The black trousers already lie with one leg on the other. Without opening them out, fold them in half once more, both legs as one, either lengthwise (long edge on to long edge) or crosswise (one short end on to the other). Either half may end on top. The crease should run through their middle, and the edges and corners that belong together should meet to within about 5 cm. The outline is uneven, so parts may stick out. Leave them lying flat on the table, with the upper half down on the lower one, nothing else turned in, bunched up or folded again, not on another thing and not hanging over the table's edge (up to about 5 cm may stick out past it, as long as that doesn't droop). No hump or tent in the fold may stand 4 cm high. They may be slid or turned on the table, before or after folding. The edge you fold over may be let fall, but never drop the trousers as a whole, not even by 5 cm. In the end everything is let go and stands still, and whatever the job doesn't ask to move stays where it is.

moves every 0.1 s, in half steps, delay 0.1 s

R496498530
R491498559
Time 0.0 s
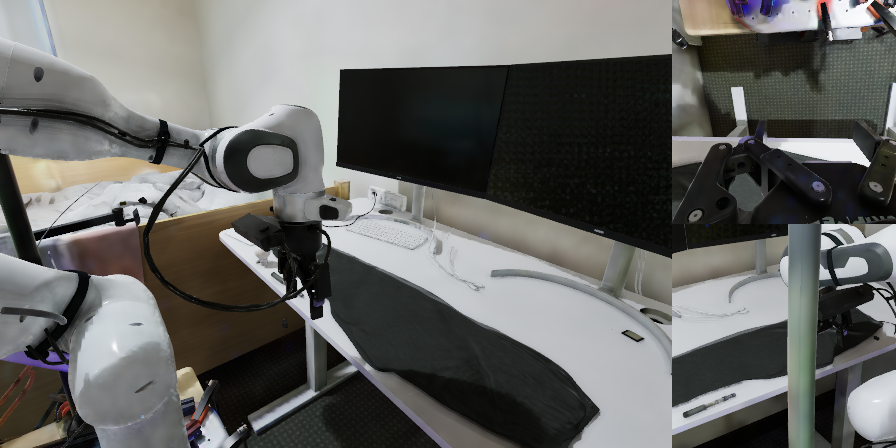C522 R487595387502599485444513582088e391510327

R492496565
R491494583
R492494594503502501500
R489492606
R491494587
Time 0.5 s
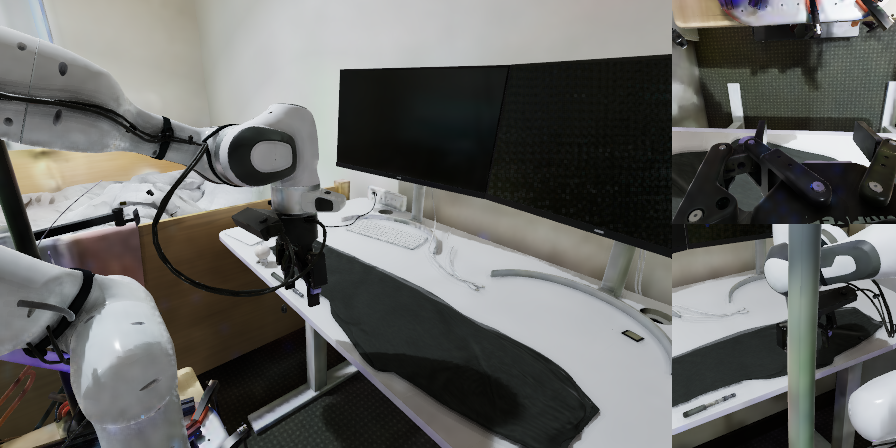C522 R485595398503599485443514581088e395507330

R490494590504504500500
R490494594504504500500
R489492606506504499500
R489494588
R488494591504504500493
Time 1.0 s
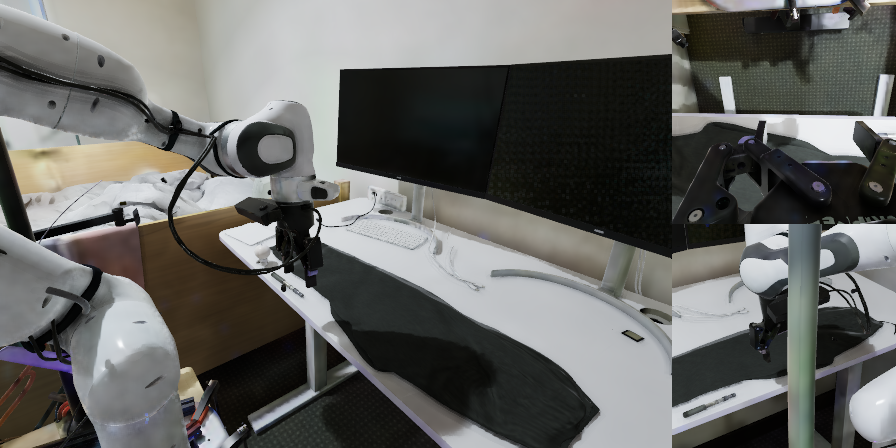C522 R483595413504599487443513581088e401503335

R488494595506504499493
R485494608506504499495
R486494590506504499500
R485496592506502499500
R486496596506502499500
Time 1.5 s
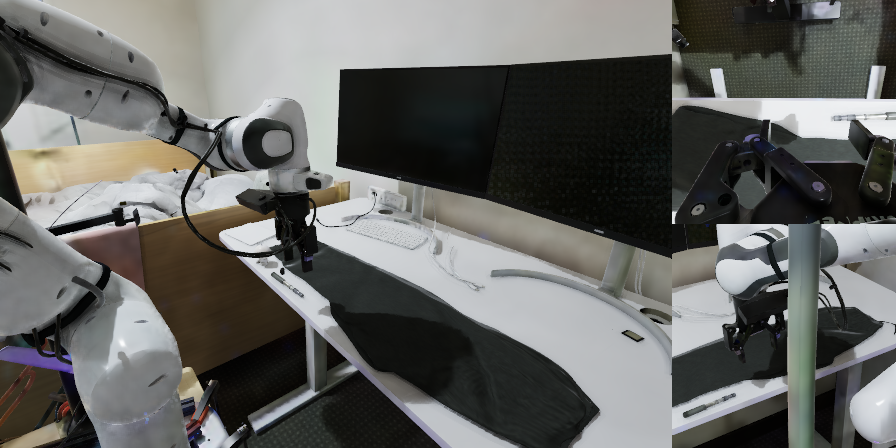C522 R481594428506599489443512581081e407500341

R482496607508504499500
R484496591507504501500
R483496593507504501493
R484496595509502500493
R481496605509502500495
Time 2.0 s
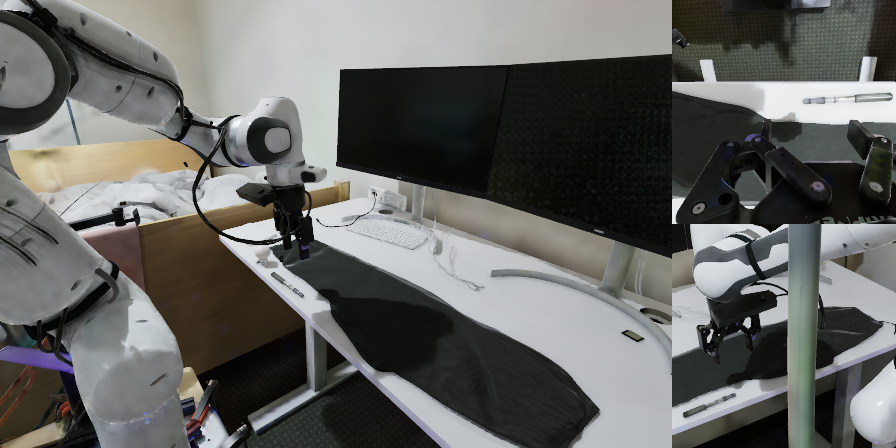C522 R479594442508599493443511582077e413498348

R483496589506502499500
R484498591506504499495
R485498594508504499495
R485498603509502496495
R490498586506502495500
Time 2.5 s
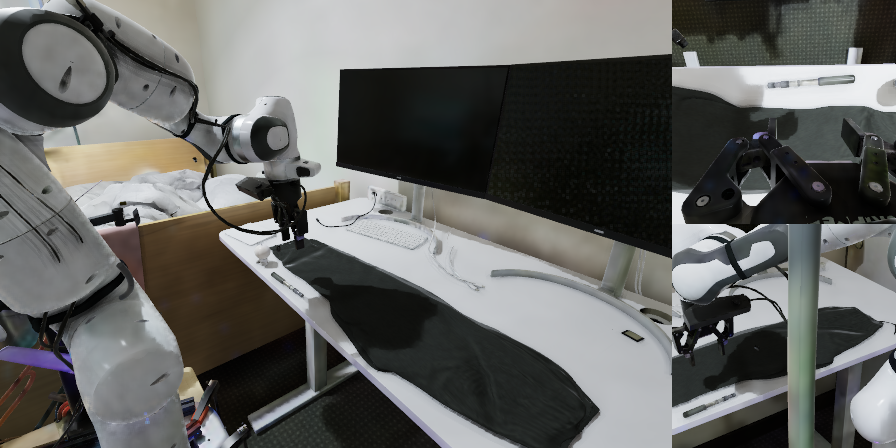C522 R475594458508600498443507582069e419497354

R489500588506502495500
R489500593506502495500
R487500602506500495500
R490500586505500496500
R490502590506502495491
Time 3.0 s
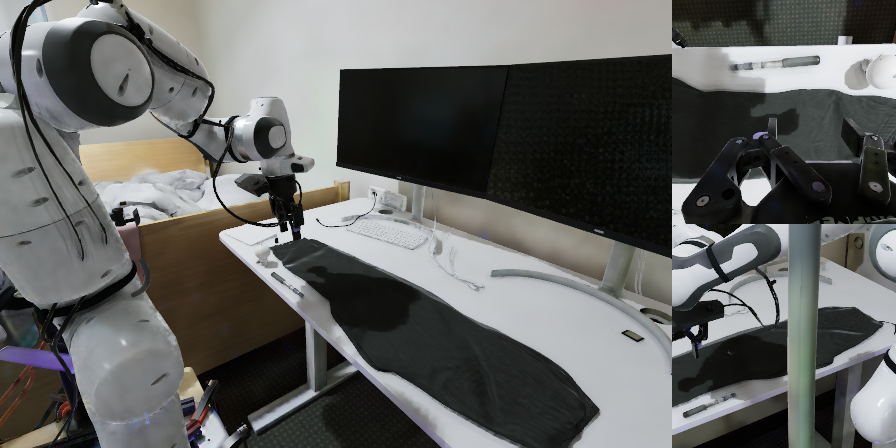C522 R472594472511599502443505582069e425497362

R490504594506502495491
R486504605508502494493
R487504587507502497500
R486506590507500497500
R487508593507500497500
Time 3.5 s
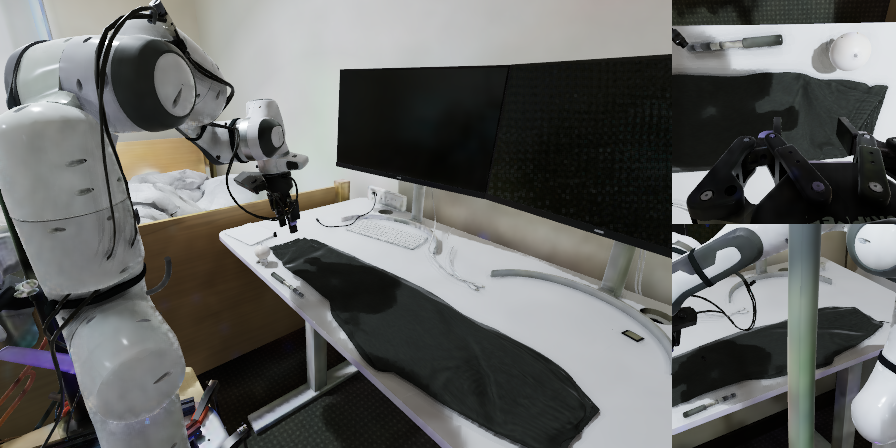C522 R468595487513599506442503582060e433499370

R485508603508500494500
R485508588507502497500
R484514591505502498493
R484516595505502498493
R482520602507502497495
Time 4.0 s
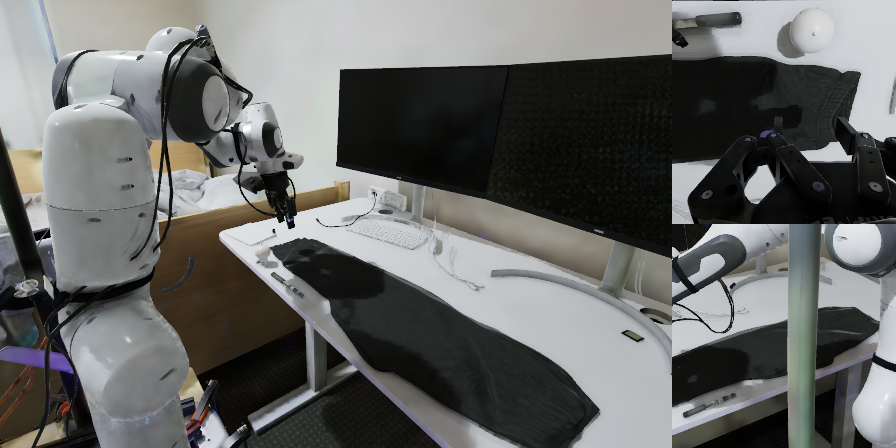C522 R465598501516598509441502581056e440503379

R484516586505502498500
R484526586
R487530587
R487534587
R488532576
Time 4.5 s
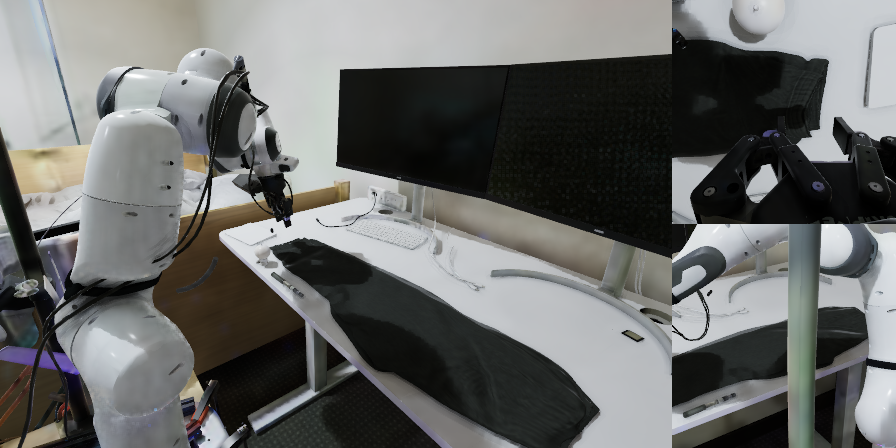C522 R461602515516598512440500580053e446509390

R492534561
R497530547
R501526537
R502522528498504496500
R504516523498504496500
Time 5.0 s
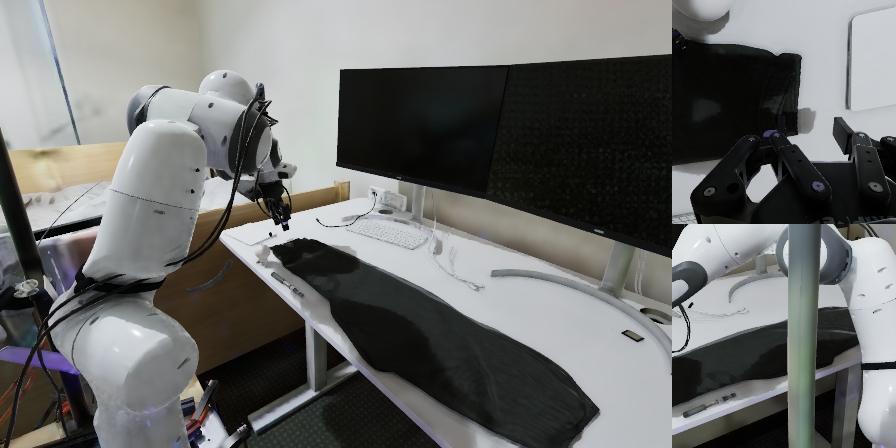C522 R458610524515598513440499580053e449516399

R505512520500504496500
R504510518500504496500
R504508518500504496500
R504510518500504496500
R506506517500504496500
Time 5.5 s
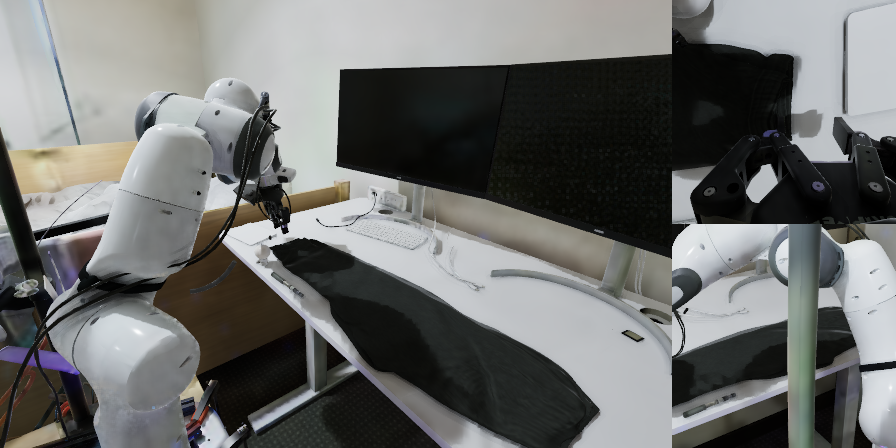C522 R457613526515598512441499580053e450518402

R507504515500504496500
R508498512500504496500
R509496509499504494500
R510494507499504494500
R509494505499504494500
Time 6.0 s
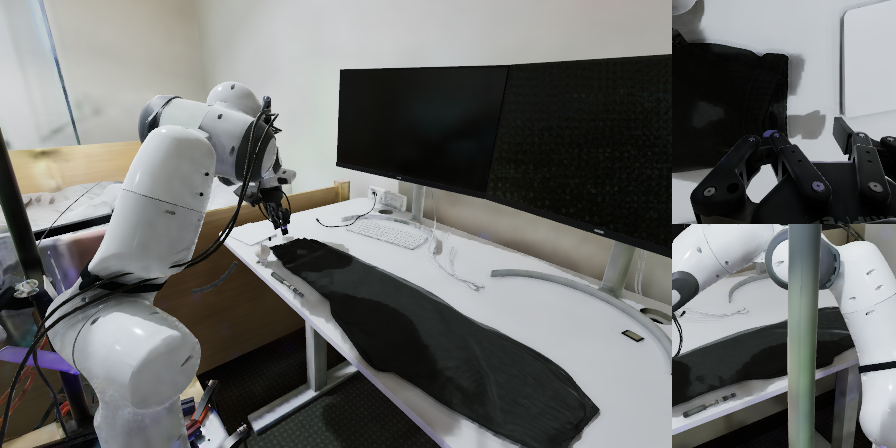C522 R457614528515598512441499581053e450520404

R505496502
R504496500
hold
hold
hold
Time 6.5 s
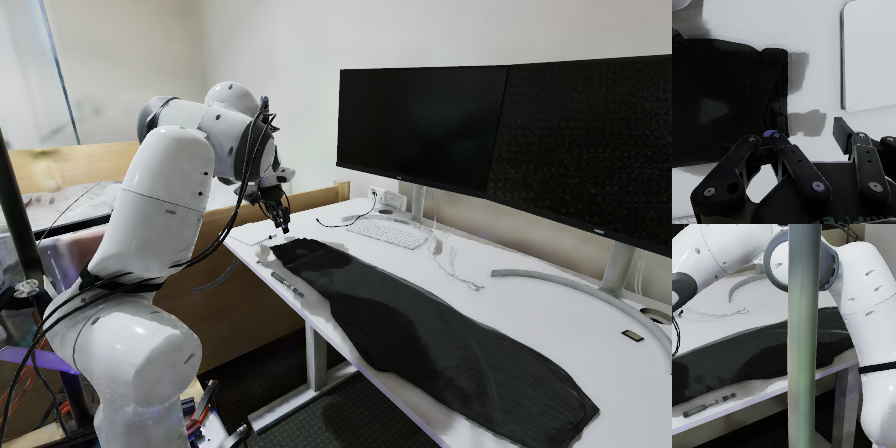C522 R457614528517598512442500582053e449520404

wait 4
R500504496
R500508491
R501508488
R502512486
R503514481
R503514481
R504514479
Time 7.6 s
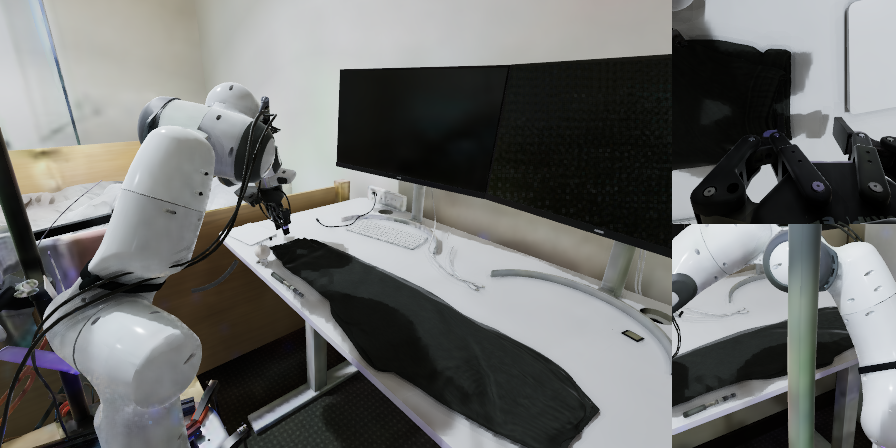C522 R458615528517598511442501582053e449520404

R505512476
R504510479
R505510476
R504508474
R504504474
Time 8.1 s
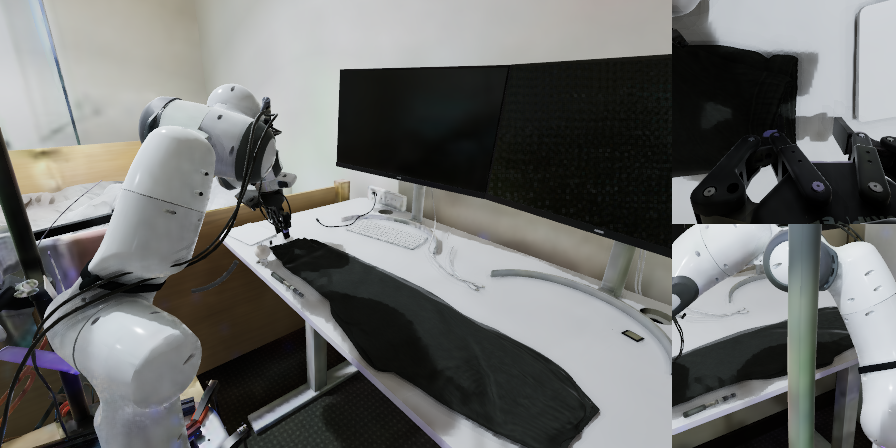C522 R458618526517598510442502582053e450520404

R505504472
R506502469
R507500471
R506504473
R503506477
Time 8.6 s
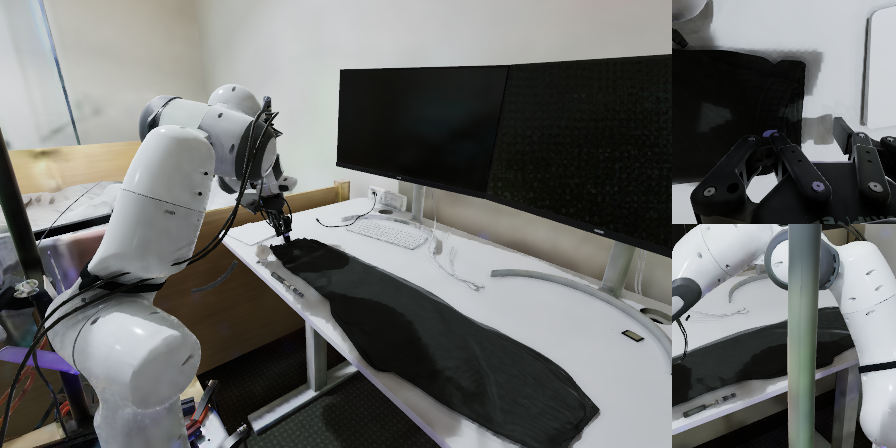C522 R459620524517598510442502582053e450520403

R502508479
R503510481
R502512484
R502512486
R502514486
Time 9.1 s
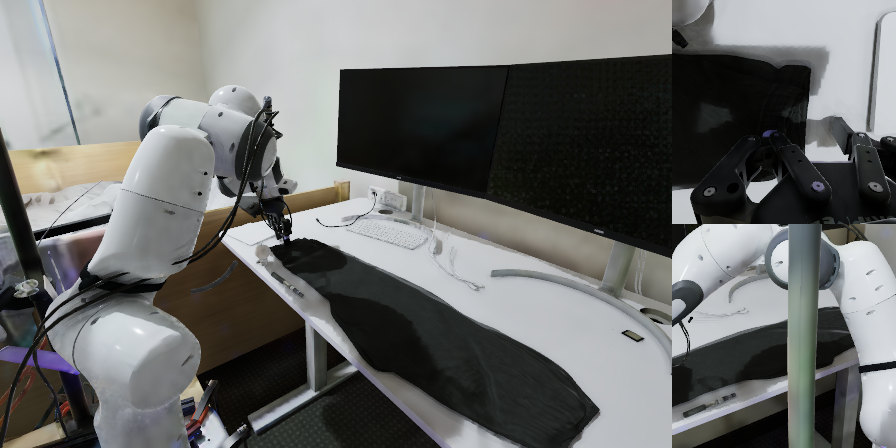C522 R459622523517598510442502582053e450519403

R502520486
R500500500500500500500
hold
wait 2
R499506498500500500478
R499512498500500500478
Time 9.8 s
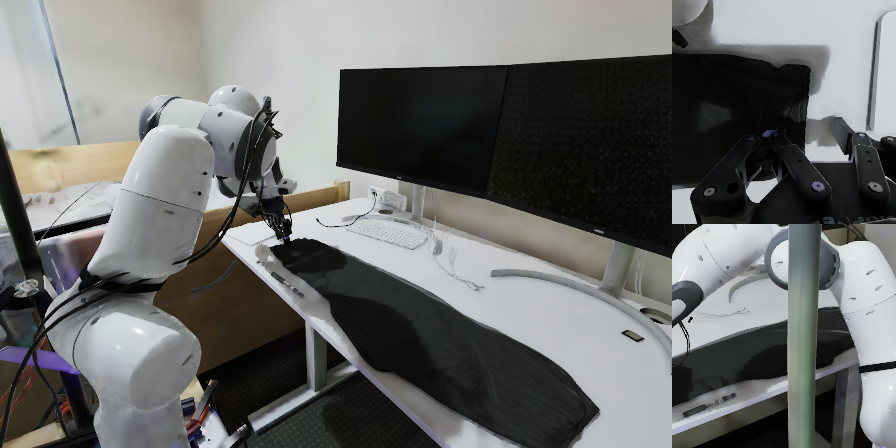C522 R459622523517598510442502582052e450519403

R498512501501500502460
R495516502501498502461
R490518502501498502471
R487518501501498502481
R486518502502498504491
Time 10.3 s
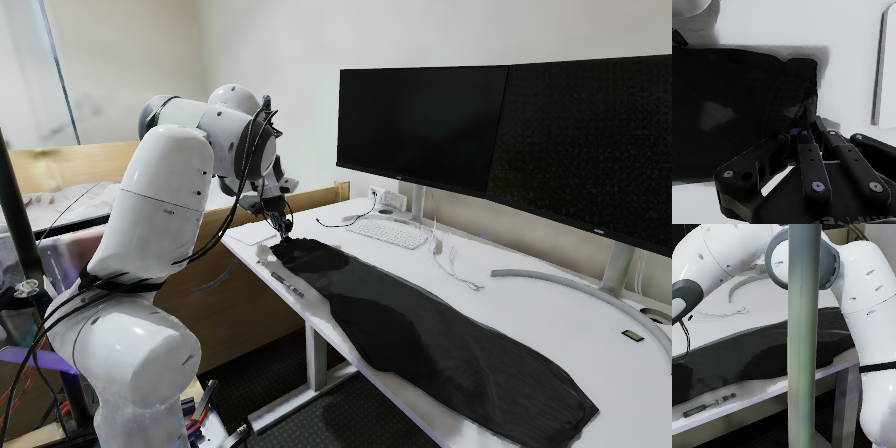C522 R461621523518598509443503582010e450519403

R486518502502498504491
R486518502502498504491
R486518502
R486518502
R486518502
R486518502
R486518502
R486518502
R486518502
R486518502
R486518502
R486518502
R486518502
R486518502
R490486502504496505491
R497454503507496506491
R505412502507496506491
R512372497505496506491
R519338483504494505491
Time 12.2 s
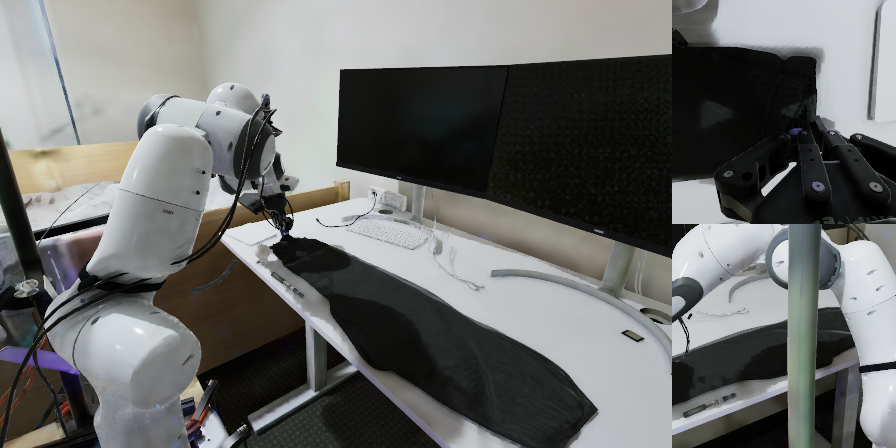C522 R461618524518598511443501582009e450518402

R521320469502494504491
R512364468502494504491
R514368458500494504491
R516370453500492504491
R523356444500492504491
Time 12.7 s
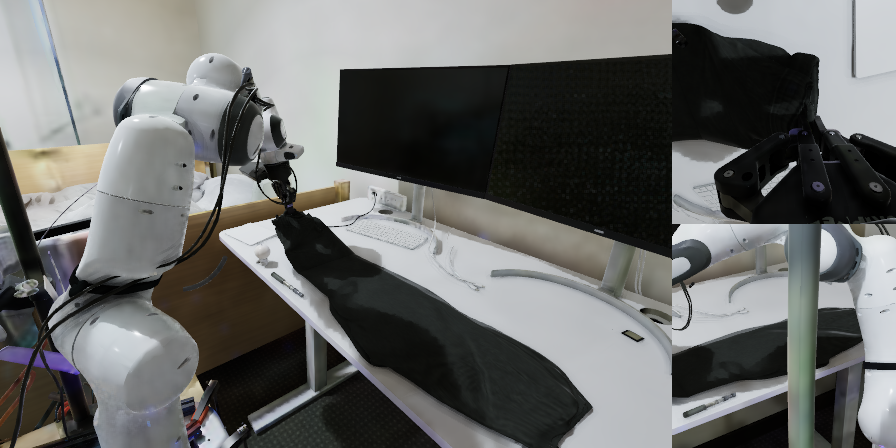C522 R466592521518598512444500583009e447511394

R530342434500494504491
R534338423501494502491
R537340416501494502491
R540350409501494502491
R542358404502494504491
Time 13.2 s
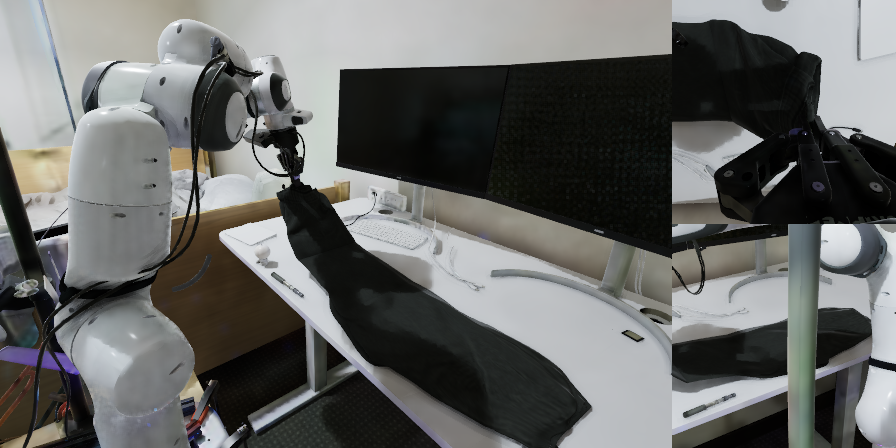C522 R474566511517598512444500583009e443505384

R546366398502494504491
R551372394500494504491
R553378388499494503491
R552382387499492503491
R553388384502492504491
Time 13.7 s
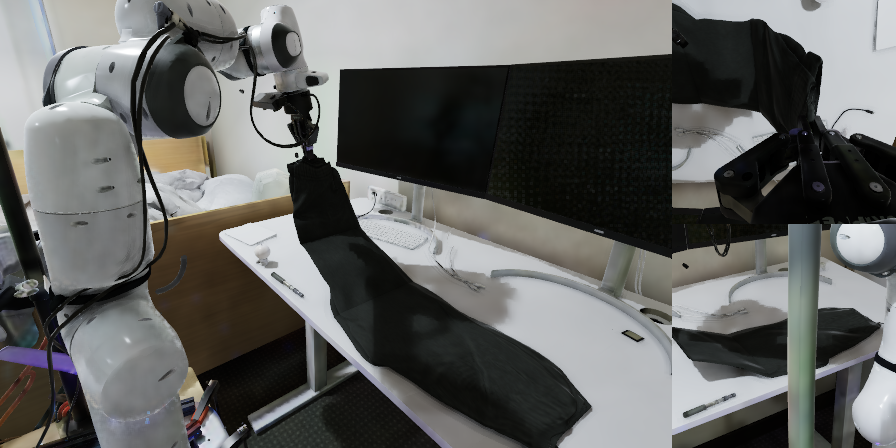C522 R486543494517598512444500583009e438500374

R555394383502494504491
R548412393504494505491
R542428404504494505491
R534440415504492505491
R521458436502492505491
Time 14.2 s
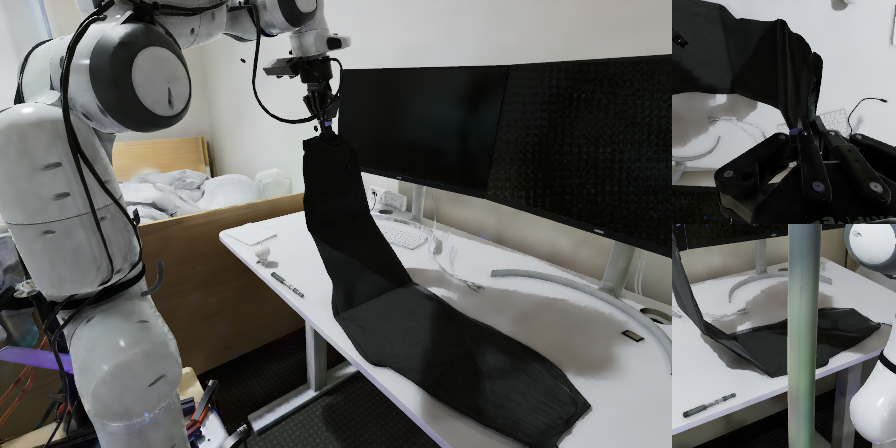C522 R498526475517598513444499583009e434498366

R522460437502492505491
R526460436504492505491
R532458429505494506491
R524462437505494506491
R525462434507494506491
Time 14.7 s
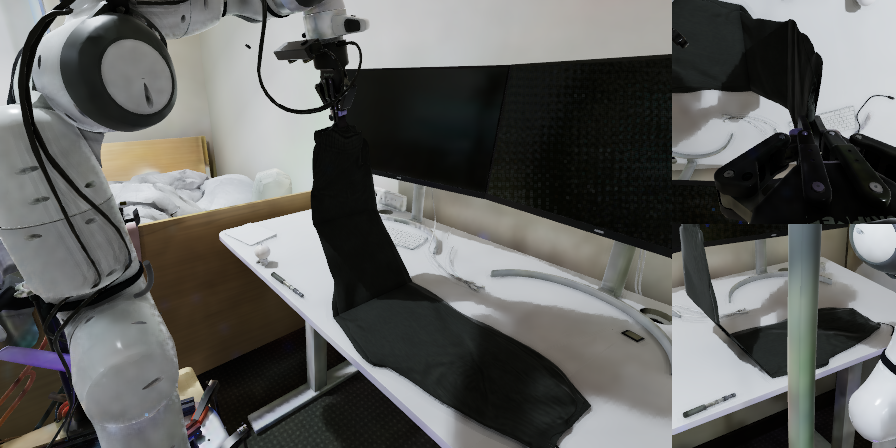C522 R506519463515598514444497583009e433497362

R529462432507492506491
R534462425507492506491
R526466436507492506491
R526468436507492506491
R528472435509492505491
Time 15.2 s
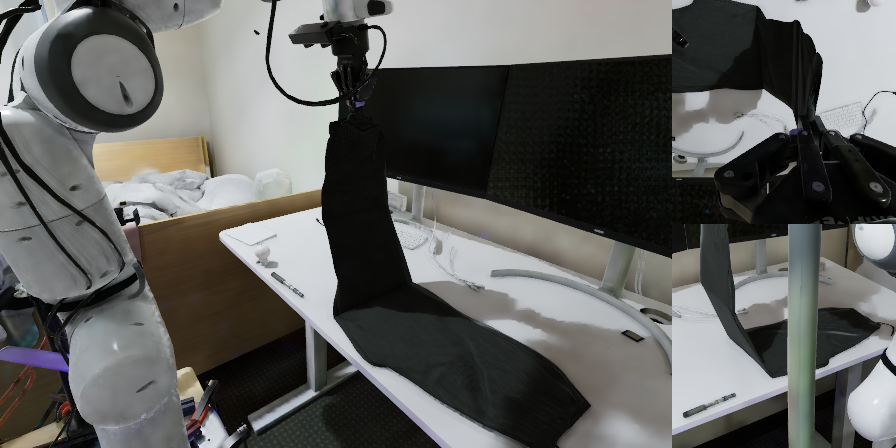C522 R515514451513598517444493583009e433497360

R535472427509492505491
R527476438509494505491
R530478434509494505491
R531482433509492505491
R537484426509492505491
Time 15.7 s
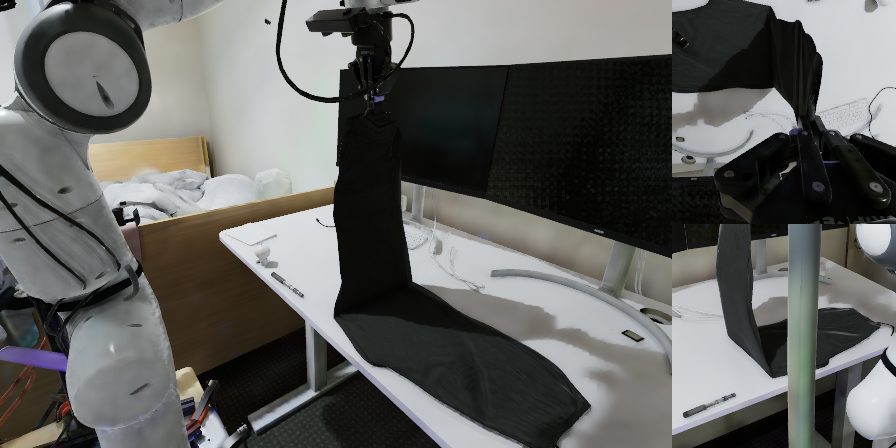C522 R523511439510597520445489583009e434497357

R528486439509492505491
R529492437509492505491
R530496436509492505491
R536500429509492505491
R528500441509492505491
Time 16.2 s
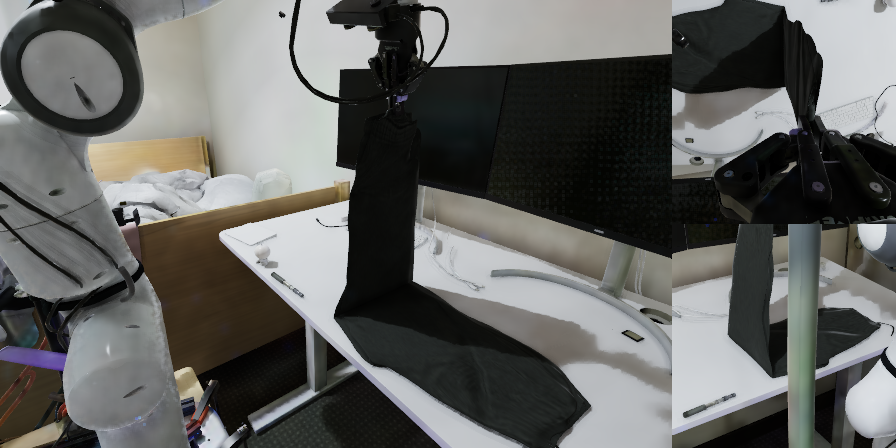C522 R532511426508597523445485582009e435497356

R533508441509492505491
R535512442511494504491
R543516435511494506491
R534512445511494504491
R534516443511494504491
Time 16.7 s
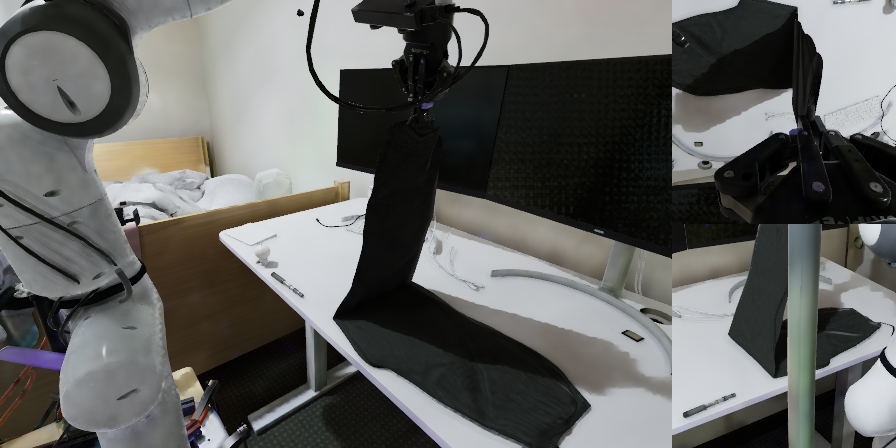C522 R540513414505597526445481582009e438497354

R535520442512492503491
R539524436513492505491
R533520446512494503491
R533526446513494505491
R533530446515494504491
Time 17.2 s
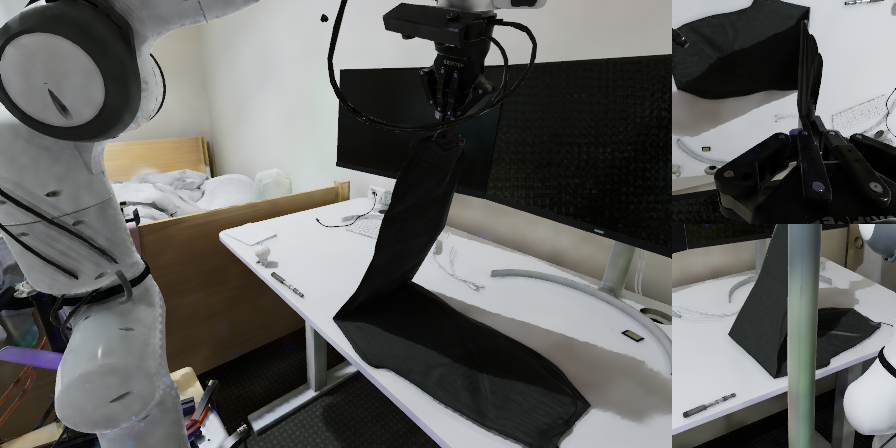C522 R548518402502596529446476581009e441497353

R537536442515494504491
R532530448514494502491
R532534450514494502491
R534538449515494504491
R539544445517494503491
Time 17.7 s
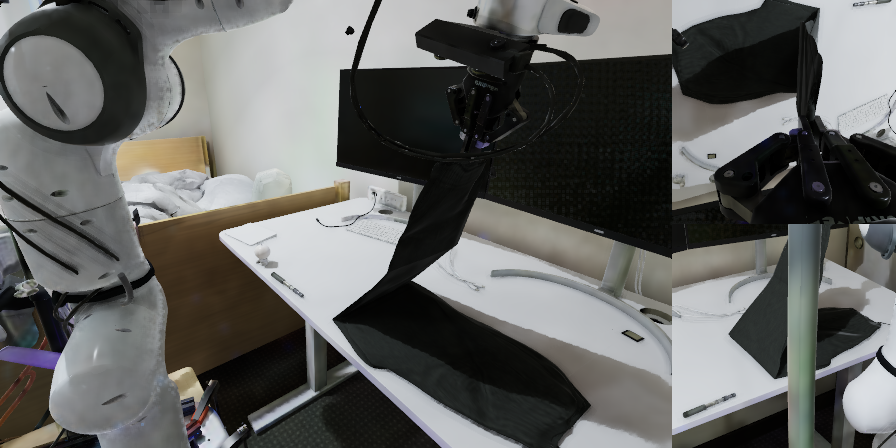C522 R555525391498594534447470579009e445498353

R531538453515494504491
R531542453515496504491
R531544453517496503491
R534550449518496505491
R529540456517496503491
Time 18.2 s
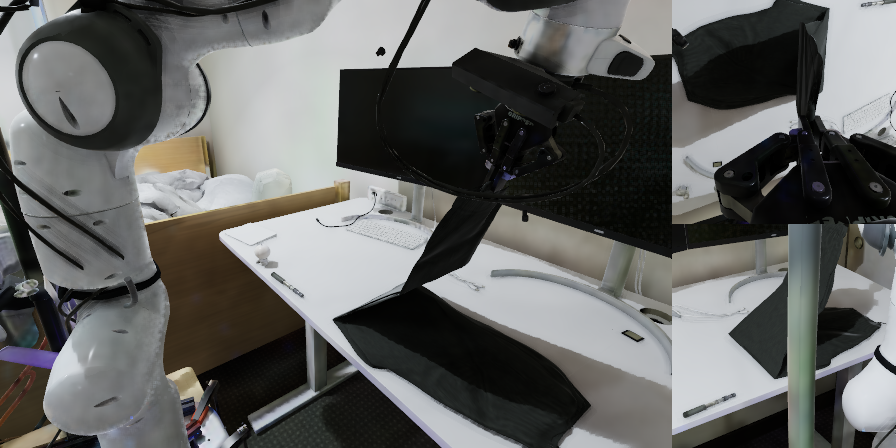C522 R562535382494592539448463577009e451500352

R530544454517496503491
R530546454517496503491
R532552450517496503491
R527542457517496503491
R529546456517496503491
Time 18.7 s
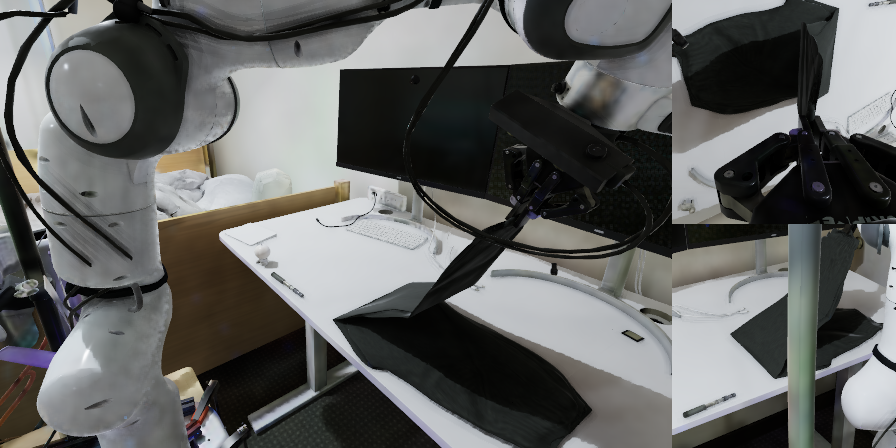C522 R569546373490589545450457575009e459502352

R530548456517496503491
R533554452517496503491
R529542458516496502491
R532546459516496502491
R532548459516496502491
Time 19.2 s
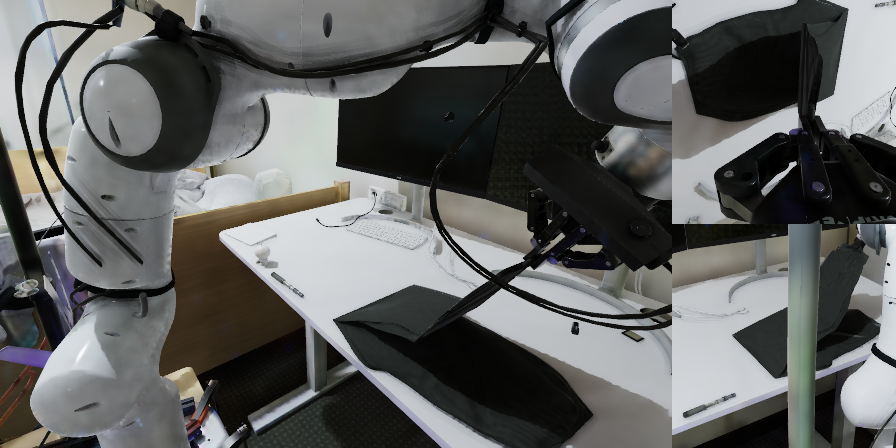C522 R573558365486585550452449572009e467506350

R535554456516496502491
R531544462513496501491
R531548462513498501491
R531554462516498502491
R532560459516498502491
